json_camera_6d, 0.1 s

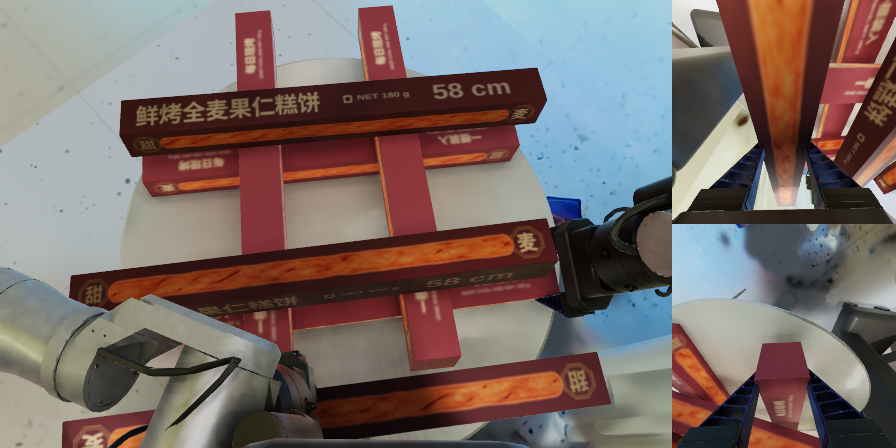R 293 78 868, -24 22 95, 12 97 -20, 56. L -25 214 665, 17 32 93, -12 -93 34, 52. Camera 901, 2 -36 -93
{"right": {"position": [0.293, 0.078, 0.868], "rotation": [0.964, -0.072, 0.256, 0.125, 0.972, -0.197], "gripper": 0.056}, "left": {"position": [-0.025, 0.214, 0.665], "rotation": [-0.977, 0.176, 0.123, -0.125, -0.931, 0.343], "gripper": 0.052}}

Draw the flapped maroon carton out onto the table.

{"right": {"position": [0.293, 0.079, 0.868], "rotation": [0.964, -0.071, 0.255, 0.124, 0.972, -0.199], "gripper": 0.050}, "left": {"position": [-0.014, 0.230, 0.684], "rotation": [-0.978, 0.171, 0.121, -0.119, -0.927, 0.357], "gripper": 0.047}}
